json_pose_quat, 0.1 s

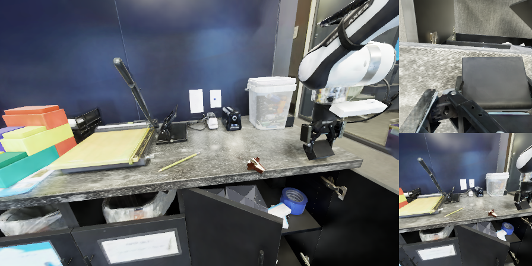R 755 -100 37, -3 -1 -100, -14 99 -1, 73. Camera 267 319 329, 93 -1 -37, -4 -100 -6
{"arm": {"position": [0.755, -0.100, 0.037], "rotation": [0.016, 0.071, -0.997, 0.005], "gripper": 0.073}}

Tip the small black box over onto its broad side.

{"arm": {"position": [0.754, -0.100, 0.040], "rotation": [0.016, 0.071, -0.997, 0.004], "gripper": 0.089}}
